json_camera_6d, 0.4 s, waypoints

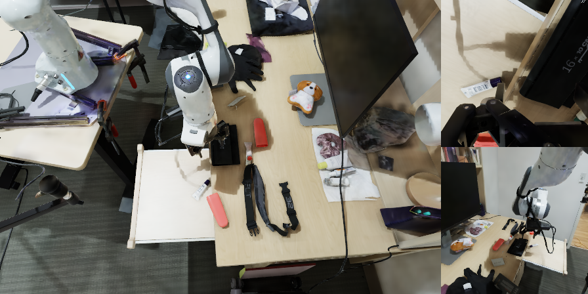R -33 8 950, 12 48 87, 85 -49 16, 76. Camera 919, 0 -45 -89
{"arm": {"position": [-0.033, 0.008, 0.950], "rotation": [-0.505, -0.722, 0.474, 0.855, -0.494, 0.158], "gripper": 0.076}}

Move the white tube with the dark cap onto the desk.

{"arm": {"position": [-0.073, 0.048, 0.928], "rotation": [-0.856, -0.304, 0.418, 0.457, -0.824, 0.335], "gripper": 0.076}}
